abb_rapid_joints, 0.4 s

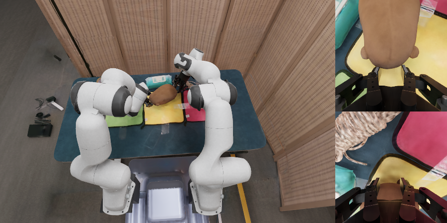R joints 3 52 3 -76 25 112 7, 670 -100 51, -25 40 -88, -86 -51 1, 40. L joints -14 23 -1 -130 -73 160 68, 547 99 59, 24 -41 -88, -86 -51 0, 40. Camera -190 -37 1149, 52 1 -86, 0 -100 -1
T_ROB_R: MoveAbsJ [2.9,52.1,3.1,-76.1,24.7,112.5,6.5], vmax, fine, tool0;
T_ROB_R: g_MoveTo 40.4;
T_ROB_L: MoveAbsJ [-13.7,23.4,-0.9,-129.9,-73.3,160.0,68.3], vmax, fine, tool0;
T_ROB_L: g_MoveTo 39.9;

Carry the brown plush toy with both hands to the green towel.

T_ROB_R: MoveAbsJ [4.5,49.6,3.9,-80.8,25.3,115.7,7.0], vmax, fine, tool0;
T_ROB_L: MoveAbsJ [-16.0,26.4,-1.1,-126.0,-71.0,161.5,63.4], vmax, fine, tool0;
T_ROB_L: g_MoveTo 39.8;
